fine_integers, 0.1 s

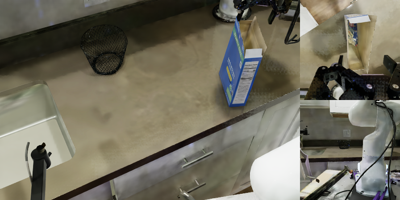R 493 -77 289, 12 7 -99, 19 98 9, 88. Camera -243 352 824, 66 -11 -74, -16 -99 0
49271,-7705,28950,3035,30152,1253,8828

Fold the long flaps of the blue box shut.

49422,-7834,25838,3014,30140,1273,8815
